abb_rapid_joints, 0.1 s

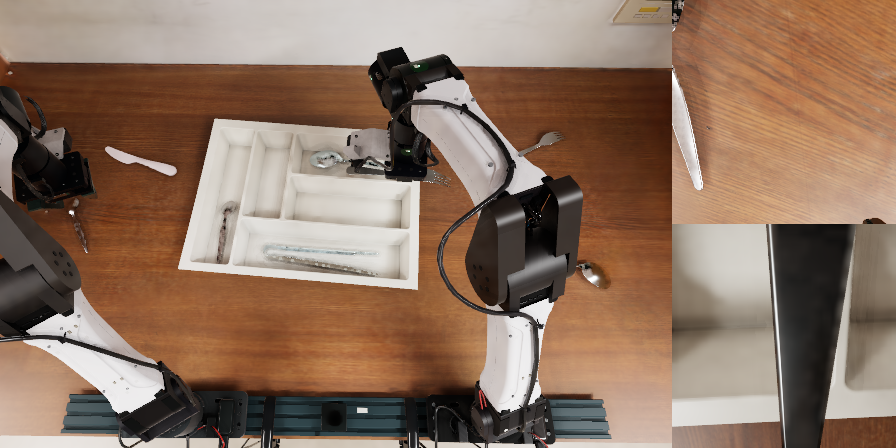R joints 21 123 111 -77 6 -64, 401 -113 126, 4 -8 -100, 99 -9 5, 9. L joints 31 117 100 -68 -2 11, 350 470 111, 4 7 -100, 36 -93 -5, 56. Camera 15 2 801, 39 1 -92, 1 -100 0
T_ROB_R: MoveAbsJ [21.0,122.6,110.9,-76.7,5.7,-64.2], vmax, fine, tool0;
T_ROB_R: g_MoveTo 8.9;
T_ROB_L: MoveAbsJ [30.8,116.9,99.9,-67.7,-2.2,10.6], vmax, fine, tool0;
T_ROB_L: g_MoveTo 55.7;

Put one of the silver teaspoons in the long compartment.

T_ROB_R: MoveAbsJ [26.7,126.0,117.4,-78.5,6.2,-58.4], vmax, fine, tool0;
T_ROB_R: g_MoveTo 0.0;
T_ROB_L: MoveAbsJ [34.3,122.3,105.5,-70.4,-0.7,12.6], vmax, fine, tool0;
T_ROB_L: g_MoveTo 56.3;
